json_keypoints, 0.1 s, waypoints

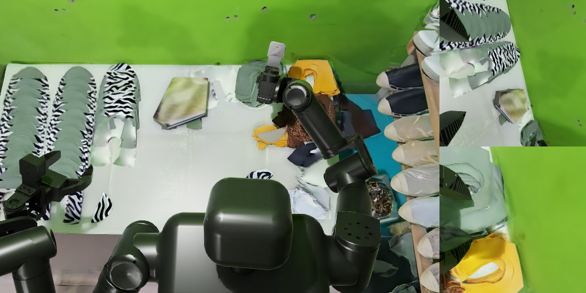R 607 -136 75, 55 -22 -80, -26 -96 8, 58. L 264 443 234, 76 -30 -57, -38 -93 -2, 94. Camera -24 45 1207, 32 1 -95, 1 -100 0
{"right": {"points": [540.8, -110.0, 171.3, 617.2, -98.6, 71.6, 597.3, -173.6, 78.2]}, "left": {"points": [172.9, 479.2, 302.6, 242.7, 390.3, 232.6, 285.9, 496.2, 234.7]}}

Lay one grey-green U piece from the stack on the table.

{"right": {"points": [540.6, -106.3, 164.7, 617.0, -95.4, 65.0, 596.8, -169.9, 71.5]}}
